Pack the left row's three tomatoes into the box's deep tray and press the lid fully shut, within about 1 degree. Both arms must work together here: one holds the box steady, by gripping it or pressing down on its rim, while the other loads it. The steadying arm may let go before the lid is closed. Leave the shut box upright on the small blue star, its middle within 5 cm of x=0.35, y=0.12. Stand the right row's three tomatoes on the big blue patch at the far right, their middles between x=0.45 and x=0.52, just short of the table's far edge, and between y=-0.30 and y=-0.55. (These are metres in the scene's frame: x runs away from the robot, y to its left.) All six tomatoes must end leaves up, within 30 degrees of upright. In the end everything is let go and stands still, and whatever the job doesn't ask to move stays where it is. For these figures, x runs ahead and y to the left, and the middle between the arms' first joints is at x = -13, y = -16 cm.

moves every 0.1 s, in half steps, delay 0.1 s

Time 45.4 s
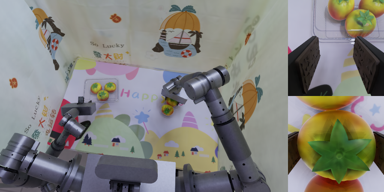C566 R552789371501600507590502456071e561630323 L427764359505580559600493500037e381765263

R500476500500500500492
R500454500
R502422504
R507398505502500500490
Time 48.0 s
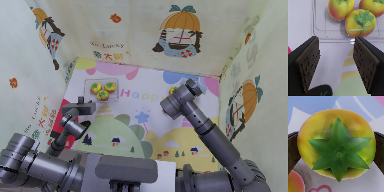C566 R584784393520589542590500457071e541640318 L427764359505580559600493500037e381765263

R502526502
R502514502
hold
hold
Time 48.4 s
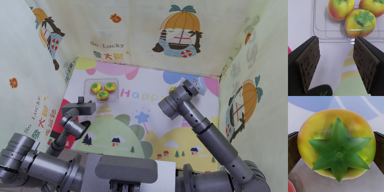C566 R584788393520589541590500457071e540644319 L427764359505580559600493500037e381765263

hold
R500498500502500500514
R500500500502500500508
R497476494
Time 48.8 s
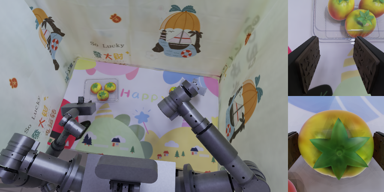C566 R584788393520589542590500457079e540642318 L427764359505580559600493500037e381765263

R497450492
R487428489498500502500
R476412484496500504500
R444426480489500511500
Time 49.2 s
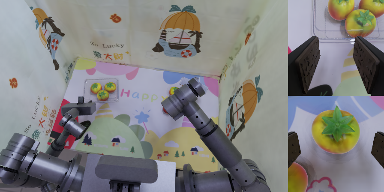C566 R580772389518591538590501456079e547629314 L427764359505580559600493500037e381765263

R417450473482500516500
R415472475482500518500
R419488476482498516500
R436506485485498514500
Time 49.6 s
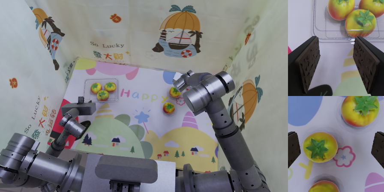C566 R562767384506597525590506457079e559619313 L427764359505580559600493500037e381765263

R451522491489500511500
R476530497492500505500
R492530503
R500520500
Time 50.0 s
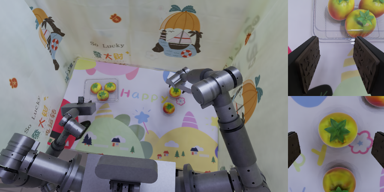C566 R557772383503598521590507457079e563621317 L427764359505580559600493500037e381765263

R500508498e507504505
Re506500503
hold
hold
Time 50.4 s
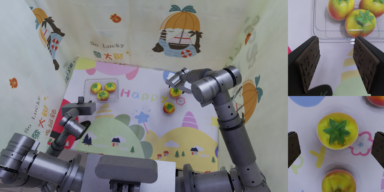C566 R557772384503598521590507458079e563622318 L427764359505580559600493500037e381765263

hold
hold
hold
R500526504500508496500
R501554510499516490500
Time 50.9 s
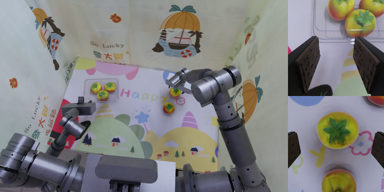C566 R557776385506598521588505453079e560626319 L427764359505580559600493500037e381765263

R503562508499510492500
R503558508
R505546508
R503536506
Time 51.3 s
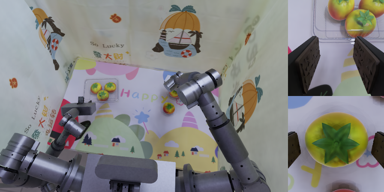C566 R558787386508598520587503451079e554634322 L427764359505580559600493500037e381765263

R502520502
R502506500
hold
hold
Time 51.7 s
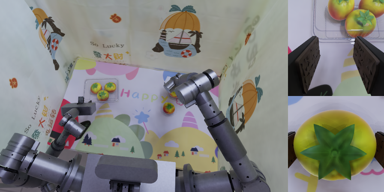C566 R558789386509598520587503451079e554636324 L427764359505580559600493500037e381765263

R500500500500500498492
R500500500500500498492
R500500500500500500484
R500500500500502500492
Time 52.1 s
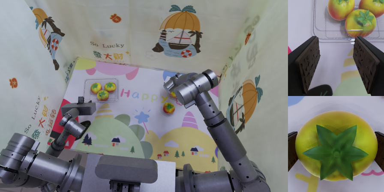C566 R558789386509597520587502450072e554637324 L427764359505580559600493500037e381765263

R500500500500500500484
R500498500500500500492
R500500500500500500492
R500476498500500500492
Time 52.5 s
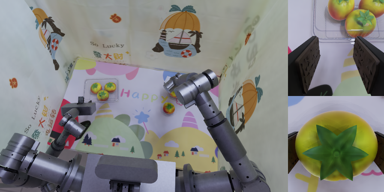C566 R558789386509598520587502450072e554635323 L427764359505580559600493500037e381765263

R498452496
R499420494502502500490
R505396489504504500490
R536422476514518499490
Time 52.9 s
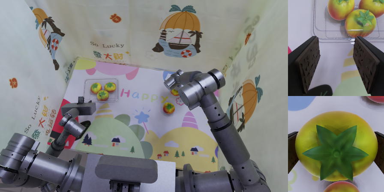C566 R559773384510597521586502449072e553627316 L427764359505580559600493500037e381765263

R566460459524532495490
R568492455522528496490
R555510468520522498490
R536522482512514499490
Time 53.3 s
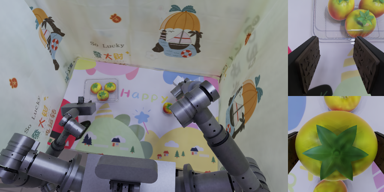C566 R573770376518592534572511432072e543623305 L427764359505580559600493500037e381765263

R521528490506506497490
R510516497
R504506498
hold
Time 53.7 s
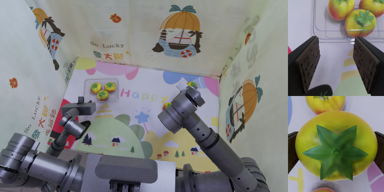C566 R575773375520591536571512430072e537628304 L427764359505580559600493500037e381765263

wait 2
R500520502
R502540504
R504548504
R504552504
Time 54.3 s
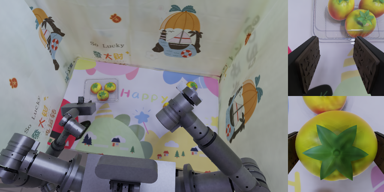C566 R575781377519591536571512431072e536634307 L427764359505580559600493500037e381765263

R504544504
R504536502
R507520513504500500490
R512506523508500499490
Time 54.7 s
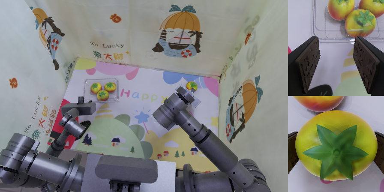C566 R577787379520590538571514431072e534640311 L428764359505580559600493500037e381765263

R515500527508500499490
R513502527508498499490
R513502529510498499490
R515502527510500499490
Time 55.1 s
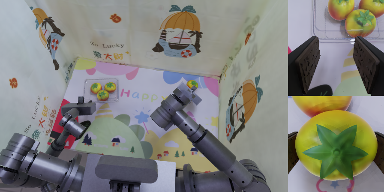C566 R579787385520588544572517432072e532644311 L428764359505580559600493500037e381765263

R513500525508500499490
R510500523508500499490
R482492504
R454484483
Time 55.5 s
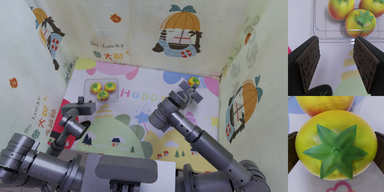C566 R580787388521585548571520433072e529648310 L428764359505580559600493500037e381765263

R447490510
R450500539
R472508555
R492514561
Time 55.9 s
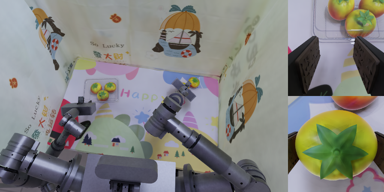C566 R569786395520585549572522434072e527649308 L427764359505580559600493500037e381765263

R501512548
R502508534
R502504516
hold
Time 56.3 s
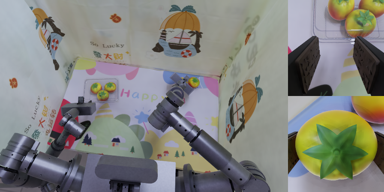C566 R570787403520585549571522433072e530652313 L427764359505580559600493500037e381765263

hold
hold
R500500500500500498514
R500500500500500498508
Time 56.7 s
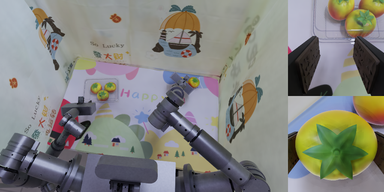C566 R570787403521585549572521433076e530651312 L427764359505580559600493500037e381765263

R501472492
R503444486
R493422469496496500500
R483408452490494499500
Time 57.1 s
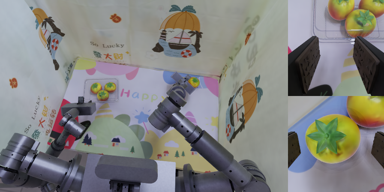C566 R570775396520587546573518434079e533639308 L427764359505580559600493500037e381765263

R458432430480488498500
R441464414474482499500
R434480404470480499500
R434486404468480499500
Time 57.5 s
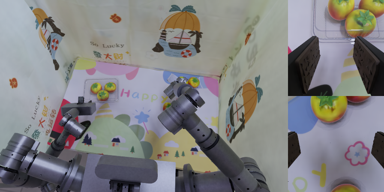C566 R559769379517593531580506441079e540624303 L427764359505580559600493500037e381765263

R438488412470480501500
R445490417474482501500
R457504434478486502500
R466520449482488502500e522500522
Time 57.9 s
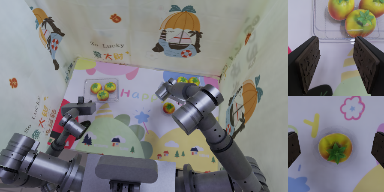C566 R546767362512598514588496453079e546617302 L427764359505580559600493500037e381765263

R485530471490494499500
R497534490
R504520498
R504506500
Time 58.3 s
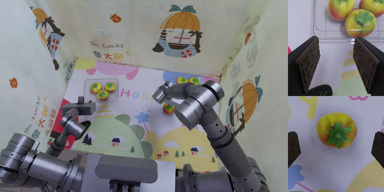C566 R544773358512599509589494456079e548619305 L427764359505580559600493500037e381765263

hold
hold
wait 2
R504528502501498508500
R506554503501498514500
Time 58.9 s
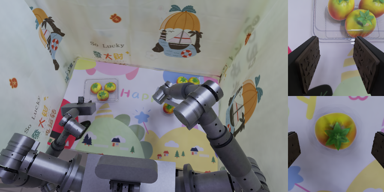C566 R544775359509599511590497456079e548621307 L427764359505580559600493500037e381765263

R508560501499500508500
R506558503498500504500
R504546504
R504536502
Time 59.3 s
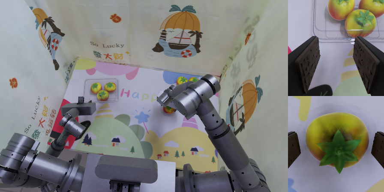C566 R546788359505599510590500456079e549628314 L427764359505580559600493500037e381765263

R500520500
R500506498
hold
hold
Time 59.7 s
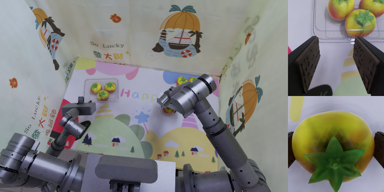C566 R546790359505599510590500456079e548630316 L427764359505580559600493500037e381765263

R500500500500500500492
R500500500500500500492
R500500500500500500484
R500500500500500500484
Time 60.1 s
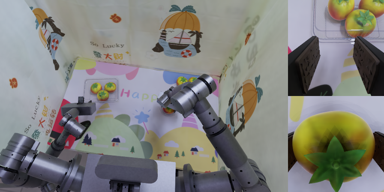C566 R546790359505599510590500456072e548630316 L427764359505580559600493500037e381765263

R500500500500500500484
R500500500500500500492
R500500500500500500492
R500476500500500500492
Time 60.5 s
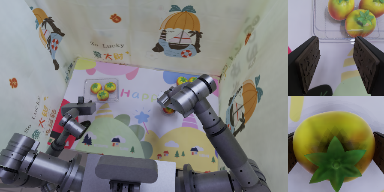C566 R546789359505599510590500456072e549627314 L428764359505580559600493500037e381765263

R500452498
R498422504502502500490
R499398508
R502422554514518501490
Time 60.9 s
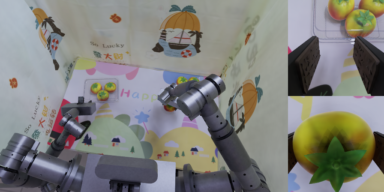C566 R546774360505599510590500456072e550622310 L427764359505580559600493500037e381765263

R508454596524532499490
R512482609526534499490
R512500615528536501490
R511508607526532501490
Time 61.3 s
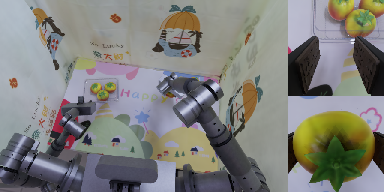C566 R548768383510595528574512434072e545623306 L427764359505580559600493500037e381765263

R510508597524528501490
R511512581520524502490
R509516567516518502490
R506524542510512503490
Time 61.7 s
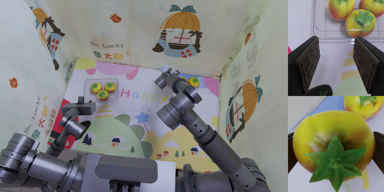C566 R550770402514590541560525424072e537633308 L427764359505580559600493500037e381765263

R502530522504506502490
R501518508
R502504502
hold
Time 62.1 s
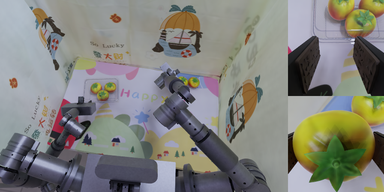C566 R551774405515589542558527423072e535639311 L427764359505580559600493500037e381765263

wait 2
R500526502
R500550504
R502556502
R502552504
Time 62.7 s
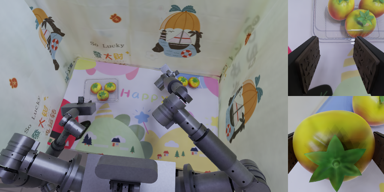C566 R551781406515589543558527423072e534644313 L427764359505580559600493500037e381765263

R502540504
R502530502
R500514502
hold
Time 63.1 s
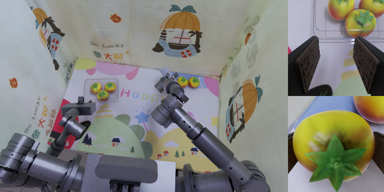C566 R551788406515589542558527423072e533649315 L427764359505580559600493500037e381765263

hold
hold
hold
R500500500500500500514
R500500500500500500508
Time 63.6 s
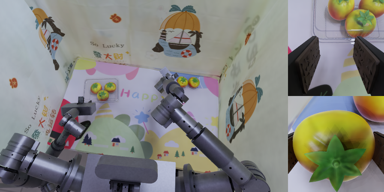C566 R551788406515589542558527423078e533648315 L427764359505580559600493500037e381765263

R503474492
R504448483
R509430473499482492500
R516422462496464482500
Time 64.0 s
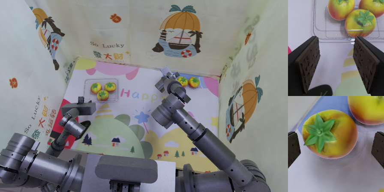C566 R553777401515589542567522429079e535640311 L427764359505580559600493500037e381765263

R520440460492454479500
R520458462492448477500
R519470468494454479500
R517478474494460481500
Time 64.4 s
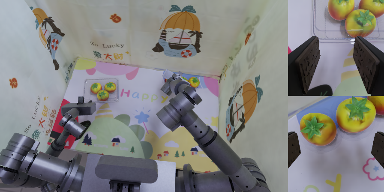C566 R558768393515589542590505457079e538629306 L427764359505580559600493500037e381765263

R512484479494466485500
R510488481495474486500
R505492491497486494500
hold
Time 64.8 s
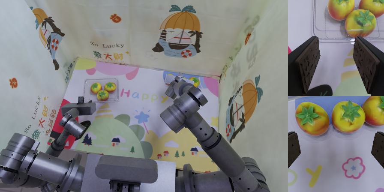C566 R559766390515589542596497472079e539625304 L427764359505580559600493500037e381765263

hold
hold
hold
hold
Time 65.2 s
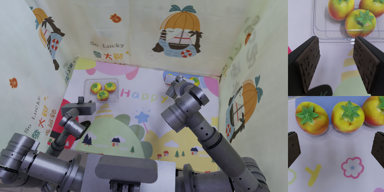C566 R559766390515589542596498472079e540625304 L427764359505580559600493500037e381765263

hold
hold
hold
hold
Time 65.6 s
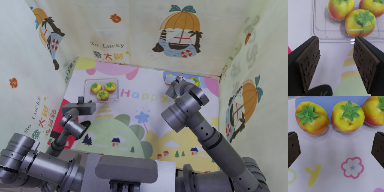C566 R559766390515589542596498472079e540625304 L427764359505580559600493500037e381765263

hold
hold
hold
hold
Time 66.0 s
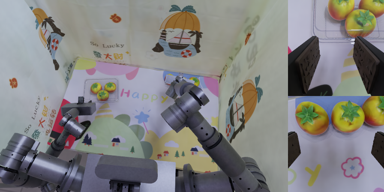C566 R559766390515589542596498472079e540625304 L427764359505580559600493500037e381765263

hold
hold
hold
hold
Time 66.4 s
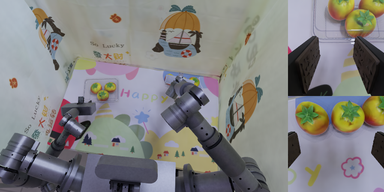C566 R559766390515589542596498472079e540625304 L427764359505580559600493500037e381765263

done
